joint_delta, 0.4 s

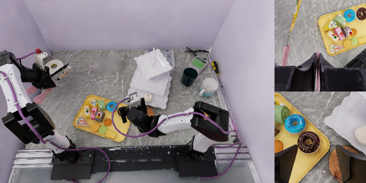R joints 70 93 37 24 41 21, 224 22 92, 83 39 -39, 42 -91 0, 84. L joints 33 89 94 -86 43 63, 279 376 257, 47 -52 -72, -60 -78 17, 5. Camera -192 7 941, 52 -3 -85, -3 -100 2

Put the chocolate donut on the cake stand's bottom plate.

R487563482650418429501 L500500500500500500495
